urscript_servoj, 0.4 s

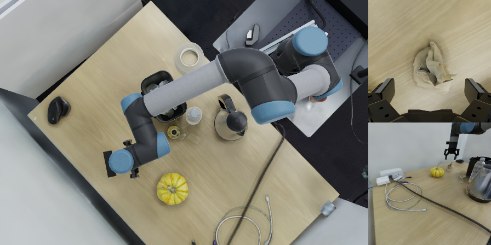R joints -202 -45 63 -108 -90 11, 769 -166 121, 0 0 -100, -55 -83 0, 85. Camera 598 -60 1476, -5 -5 -100, -70 71 0
servoj([-3.5244, -0.7778, 1.0947, -1.8893, -1.5727, 0.2001])
rq_move(0)

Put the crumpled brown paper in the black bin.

servoj([-3.5274, -0.7617, 1.1692, -1.9789, -1.5730, 0.1967])
